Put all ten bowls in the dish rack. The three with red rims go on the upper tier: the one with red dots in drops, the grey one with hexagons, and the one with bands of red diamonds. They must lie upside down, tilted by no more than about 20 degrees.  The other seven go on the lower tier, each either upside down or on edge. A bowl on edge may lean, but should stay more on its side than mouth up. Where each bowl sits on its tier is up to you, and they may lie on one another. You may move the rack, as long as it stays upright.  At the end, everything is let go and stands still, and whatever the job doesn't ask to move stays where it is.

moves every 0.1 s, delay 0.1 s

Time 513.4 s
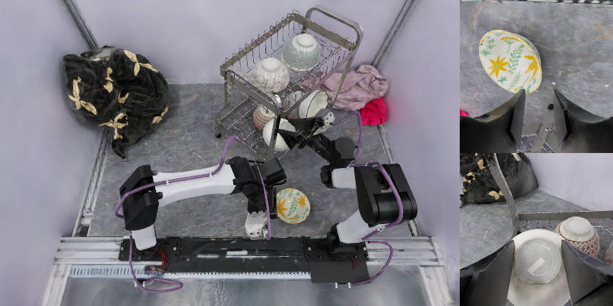C560 R539689386427481565565507575055 L526713322538590478408539500032

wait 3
R500502499
R500502499
R500502499
R500502499
R500502499
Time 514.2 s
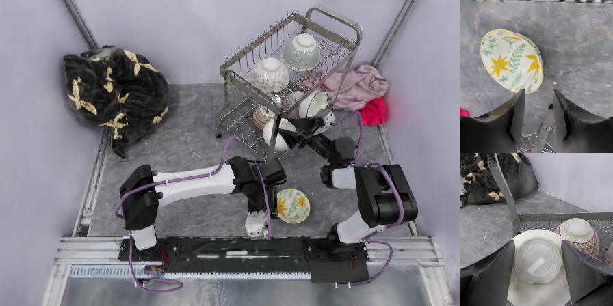C560 R539688386427481565565507575055 L526713322538590478408539500032

R494506501500499498490 L500503501503499499500
R487509502501499497490 L501506503506498499500
R479518506500499493490 L501513506511495500500
R471526510498499489490 L498520509515492501500
R477532513494500487490 L501525508515491501500
R485533516489502485490 L505526509515492499500
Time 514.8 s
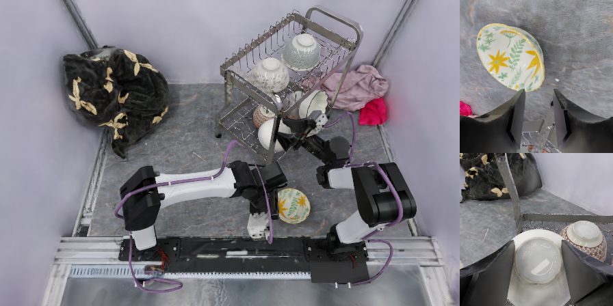C560 R533690385424483562563501578055 L527717324540591487408540501032

R493533515488503486490 L510525509511493498500
R495532512487502487490 L511528508508494499500
R495523506490500490490 L507524505505495500500
R493518504492499492490 L504521503503497501500
R492514504494499493490 L502518501502497500500
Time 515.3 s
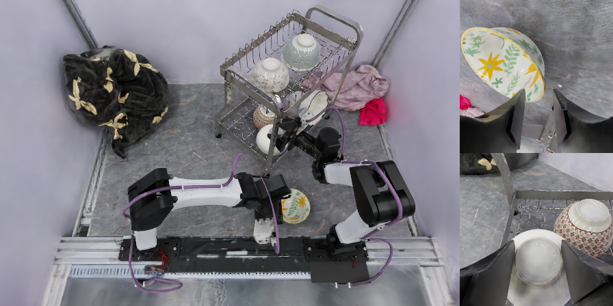C560 R532700389424502565565502576055 L531725326542591498409542501032

R491513504495498493490 L501514500
R491512504495498493490 L498513499501498501500
R492511504496498494490 L495510498501498502500
R492511503495498494490 L494508498501498502500
R491512503495498494490 L493509498501498503500
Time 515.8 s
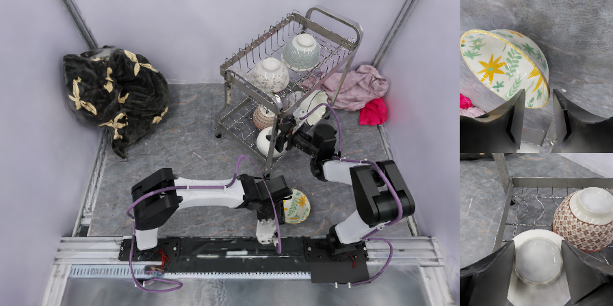C560 R531704390425511566566502575055 L533727327543590499410543501032

R491510502495498494490 L492509498501498503500
R490510502495497494490 L493508498501498503500
R491510502495497494490 L495505499
R491509503495497494490 L498501500
R491508503495497494490
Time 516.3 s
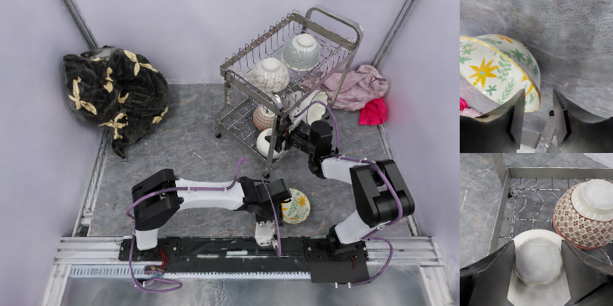C560 R530707391427518565567501574055 L532729326541591500409541500032

R491507501496497496490
R492506500496497497490
R493506499497497498490
R493504499498497498490
R493504499498497499490
